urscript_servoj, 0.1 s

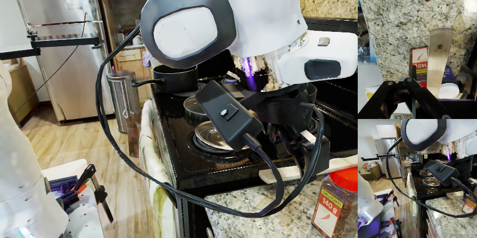R joints 1 -7 -34 -146 10 159 -25, 448 -286 168, 33 -8 -94, 28 96 1, 62. Camera 153 -482 416, 38 81 -44, 89 -45 -7
servoj([0.0091, -0.1203, -0.6008, -2.5425, 0.1725, 2.7774, -0.4432])
rq_move(75)

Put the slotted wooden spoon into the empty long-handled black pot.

servoj([0.0276, -0.0852, -0.6132, -2.5316, 0.2224, 2.7933, -0.4978])
rq_move(76)
